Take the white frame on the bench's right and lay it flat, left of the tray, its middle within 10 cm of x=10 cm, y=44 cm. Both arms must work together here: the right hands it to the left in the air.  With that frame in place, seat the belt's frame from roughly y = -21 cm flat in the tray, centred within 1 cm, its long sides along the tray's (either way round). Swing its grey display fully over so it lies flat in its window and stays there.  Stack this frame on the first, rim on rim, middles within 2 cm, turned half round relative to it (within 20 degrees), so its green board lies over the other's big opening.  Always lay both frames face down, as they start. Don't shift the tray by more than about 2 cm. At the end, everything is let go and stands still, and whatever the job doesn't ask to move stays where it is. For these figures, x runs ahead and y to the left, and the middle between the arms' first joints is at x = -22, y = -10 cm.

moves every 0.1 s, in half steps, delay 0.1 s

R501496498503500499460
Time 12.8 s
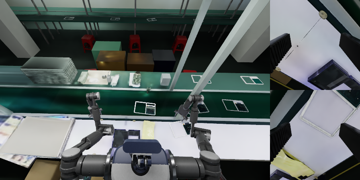C550 R618774378498600492568496427074e633749333 L405774385498600496576504564074e427750341

R501490498507500499460
R500494500505532498460
R499498502502566496477
R495498502499572497500e485502504
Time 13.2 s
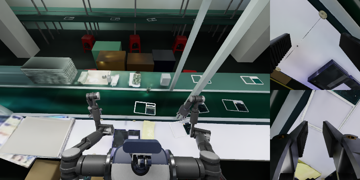C550 R619773378500600495553496415022e632750333 L405774385498600496576504564074e427750341

R493496501501572498500e489500504
R502496501501538498500
R497496501
hold
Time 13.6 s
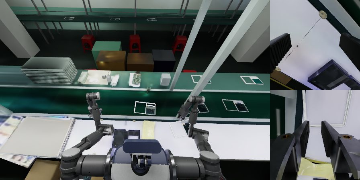C550 R618773378500600496517496401020e630751333 L405774385498600496576504564074e427750341

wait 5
R513518500e512508488
R550560494e544530452
R591606478500502500500e578550409
R621628459501504498500e601552376
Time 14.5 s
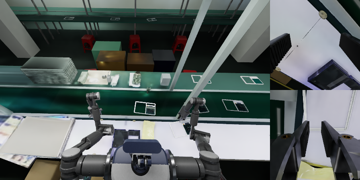C550 R623781378498600497518498402020e635754327 L405774385498600496576504564074e427750341

R627622447502502496500e607540365
R612592446503500495500e592520382
R574556459e558506424
R534524477e524500469
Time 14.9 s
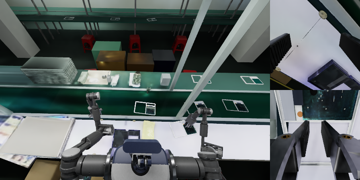C550 R648804368500600500517500401020e653761304 L405774385498600496576504564074e427750341

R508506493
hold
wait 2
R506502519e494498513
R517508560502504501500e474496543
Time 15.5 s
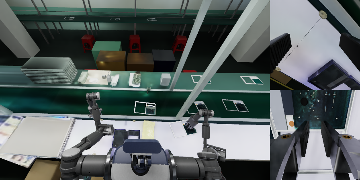C550 R650805369501600499517499402020e654761304 L405774385498600496576504564074e427750341

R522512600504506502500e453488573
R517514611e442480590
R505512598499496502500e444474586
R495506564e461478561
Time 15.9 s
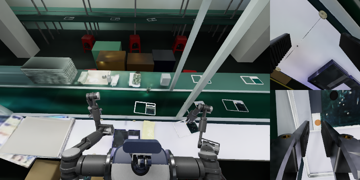C550 R655808389501600500516500401020e646759315 L405774385498600496576504564074e427750341

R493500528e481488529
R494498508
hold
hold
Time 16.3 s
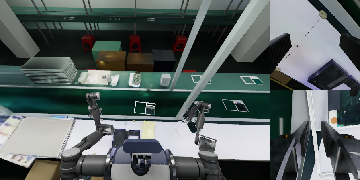C550 R654808392500600500517500401020e644756321 L405774385498600496576504564074e427750341

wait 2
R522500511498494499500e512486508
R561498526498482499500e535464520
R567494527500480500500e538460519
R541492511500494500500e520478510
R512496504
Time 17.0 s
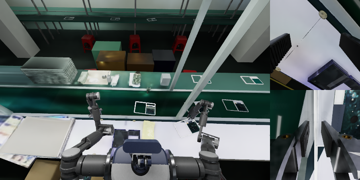C550 R664808397501600499527499404020e647752323 L405774385498600496576504564074e427750341

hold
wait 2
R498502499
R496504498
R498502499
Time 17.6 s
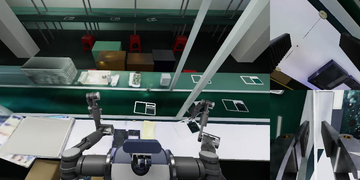C550 R664808397500600499527499404020e648751324 L405774385498600496576504564074e427750341

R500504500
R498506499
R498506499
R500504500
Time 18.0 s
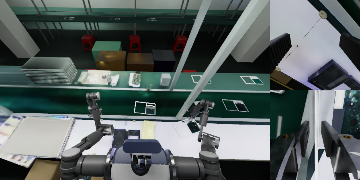C550 R664808397500600500527500404020e648751324 L405774385498600496576504564074e427750341

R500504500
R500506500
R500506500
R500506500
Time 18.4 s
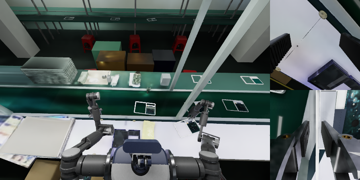C550 R664809398500600500527500404020e648751324 L405774385498600496576504564074e427750341

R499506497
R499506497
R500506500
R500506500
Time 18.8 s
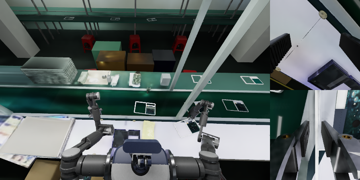C550 R664810398500600500527500404020e647752323 L405774385498600496576504564074e427750341

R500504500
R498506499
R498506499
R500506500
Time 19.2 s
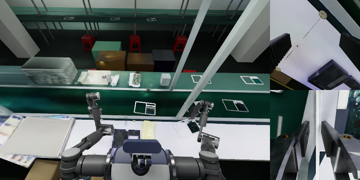C550 R664811398500600500527500404020e647752323 L405774385498600496576504564074e427750341

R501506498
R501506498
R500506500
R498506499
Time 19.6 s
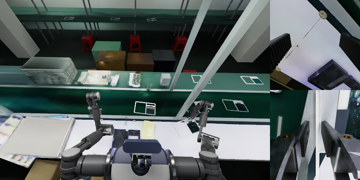C550 R664812398500600500527500404020e647752323 L405774385498600496576504564074e427750341

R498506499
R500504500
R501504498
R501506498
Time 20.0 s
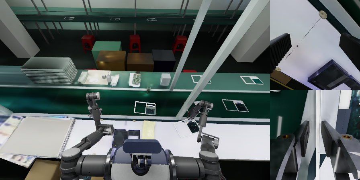C550 R664813398500600500527500404020e647752323 L405774385498600496576504564074e427750341

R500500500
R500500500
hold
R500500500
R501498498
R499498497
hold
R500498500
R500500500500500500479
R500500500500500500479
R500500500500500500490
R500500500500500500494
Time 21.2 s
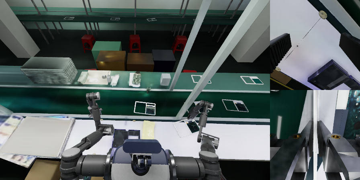C550 R664812397500600500527500404006e647752323 L405774385498600496576504564074e427750341

R500500500500500500494
R500500500500500500494
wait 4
R500496500
R500490500
R500478500
R502468501
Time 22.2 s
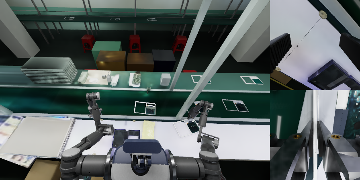C550 R664812397500600499527499404006e647753322 L405774385498600496576504564074e427750341

R491454464500508500494
R478444427500514500494
R479442416503514499494
R479444412501514498494
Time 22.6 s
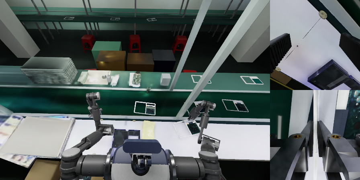C550 R659801387499600499521500402006e648755319 L405774385498600496576504564074e427750341

R481446412502514496494
R478444413501514498494
R488470452501508498494
R500494491
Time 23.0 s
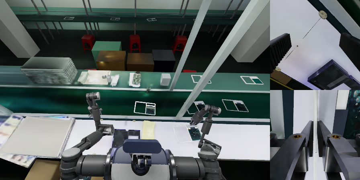C550 R654789369500600500510500400006e649759312 L405774385498600496576504564074e427750341

hold
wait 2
R493502501e496500503
R475508505499506502494e486504506
R451512509496512503494e471508513
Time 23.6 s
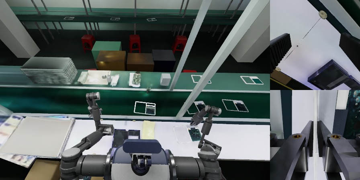C550 R653790369500600499507499400006e647760312 L405774385498600496576504564074e427750341

R427516513496514503494e460510518
R407518516496516503494e449512522
R389516517495518502494e438510525
R378512517497520501494e431508526
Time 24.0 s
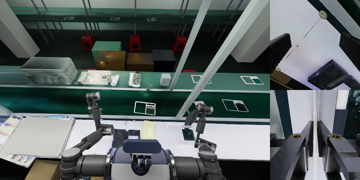C550 R635794371499600495492495400006e638762315 L405774385498600496576504564074e427750341

R369506517499522502494e427506526
R365500516500520500494e424502527
R369492513501518498494e424498527
R371488508503518499494e426496524
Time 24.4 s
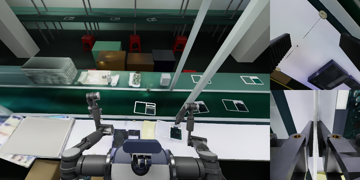C550 R609795374499600495474495403006e624763321 L405774385498600496576504564074e427750341

R383484507503516499494e432494520
R400482504504514500494e440492517
R414484502505512498494e452494512
R437488500504508497494e464494509
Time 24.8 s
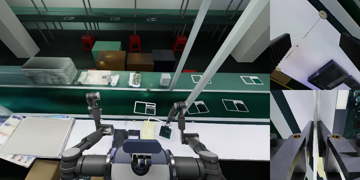C550 R588792375500600498462498408006e612762324 L405774385498600496576504564074e427750341

R464490500e479496505
R485494499e490498502
hold
hold
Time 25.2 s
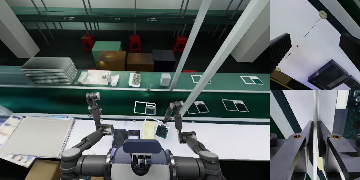C550 R583790375501600499461500408006e607761325 L405774385498600496576504564074e427750341

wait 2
R488502507501504503494e491500500
R453506519500514504494e463494506
R409508531498526504494e428484515
R375504536496530503494e401472520
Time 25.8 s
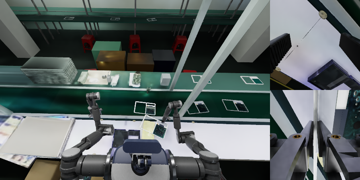C550 R574792379499600499450499414006e600759326 L405774385498600496576504564074e427750341

R352500534496530503494e386462517
R344496527499530502494e385456512
R355490518501524498494e394454506
R383488507501518498494e415460500
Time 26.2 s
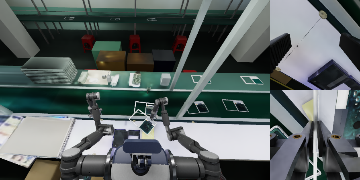C550 R548792385499600498432498427006e582754329 L405774385498600496576504564074e427750341

R426488501503510499494e447474498
R467494499e480490499
R491498500
hold
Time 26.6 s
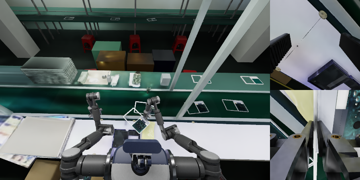C550 R534790386500600500428500431006e571748329 L405774385498600496576504564074e427750341

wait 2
L503500504e500500500
L510496512502500501500e501498503
L522492522506500501500e501498503
L536490531508502502500e503496504
